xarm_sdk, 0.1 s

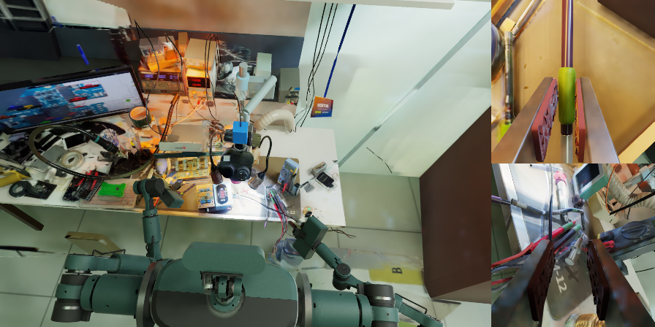R 373 -226 81, 75 58 -32, 57 -32 76, 20. L 475 273 38, 36 -31 -88, -68 -74 -2, 10. Camera -109 -40 1261, 53 2 -85, 7 -100 2
right.set_servo_cartesian([373.1, -225.7, 80.8, 112.9, -34.7, 113.9])
right.set_gripper_position(198)
left.set_servo_cartesian([475.2, 272.8, 38.4, -178.9, -28.2, -43.1])
left.set_gripper_position(101)

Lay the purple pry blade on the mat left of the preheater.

right.set_servo_cartesian([373.2, -225.8, 81.0, 112.9, -34.8, 113.9])
left.set_servo_cartesian([474.3, 272.0, 36.4, -179.8, -28.4, -42.6])
left.set_gripper_position(0)
